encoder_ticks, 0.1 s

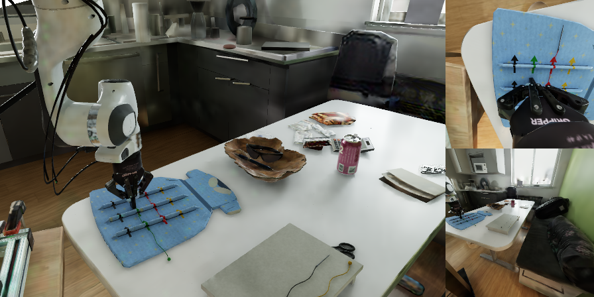R joints 25 24 14 -144 -26 167 141, 323 311 22, 0 0 -100, 98 21 0, 1. Camera 277 -510 572, 32 84 -44, 93 -36 0
2335,2318,2208,413,1749,3949,3657,1

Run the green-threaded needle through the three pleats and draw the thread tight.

2352,2334,2211,440,1757,3932,3672,0
